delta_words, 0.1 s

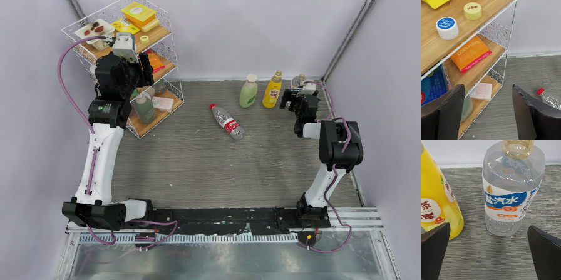R 376 834 704, 5 19 98, 100 -2 -5, 87. L -229 520 571, 8 15 99, 100 -2 -8, 53. Camera 959, -1 87 50, 100 1 0

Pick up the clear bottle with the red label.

R left 68 down 1 near 36 tipnear 12 ccw 7 tipright 3 L right 44 down 16 near 33 tipaway 1 cw 22 tipleft 1 open 11
